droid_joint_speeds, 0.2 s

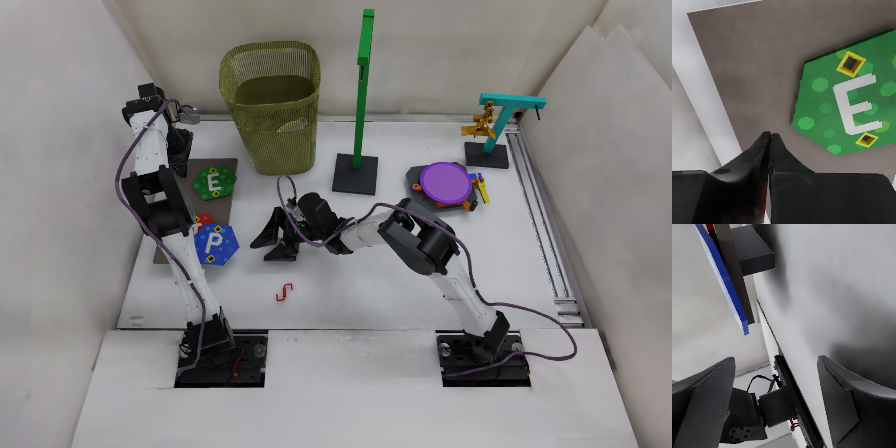R joints 53 136 81 31 -32 79, 251 232 46, 3 94 -35, -7 -34 -94, 67. L joints 18 135 132 -72 4 25, 462 457 103, 25 1 -97, -13 -99 -4, 0. Camera -190 44 943, 50 -1 -87, -1 -100 0

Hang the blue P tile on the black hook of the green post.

[0.03, 0.11, 0.12, 0.02, 0.03, 0.03, 0.24, 0.00, 0.00, 0.00, 0.00, 0.00, 0.00, 1.00]
